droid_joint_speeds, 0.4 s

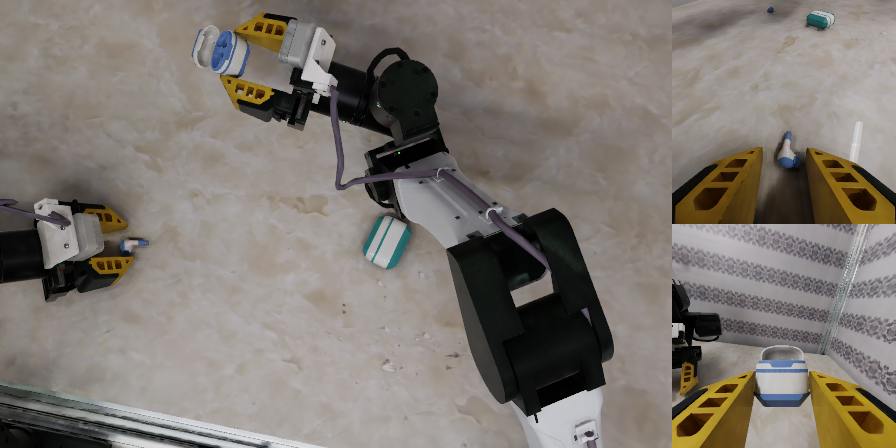R joints 33 149 98 66 -53 2, 450 137 158, 8 98 16, 98 -11 19, 44. L joints 22 100 28 -11 59 82, 256 256 13, 38 -75 -53, -89 -45 0, 35. Camera 154 -24 769, 23 4 -97, 19 -98 0

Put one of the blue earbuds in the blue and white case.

[0.00, 0.00, 0.00, 0.00, 0.00, 0.00, 1.00, 0.00, -0.01, -0.02, 0.04, 0.00, -0.03, 0.68]
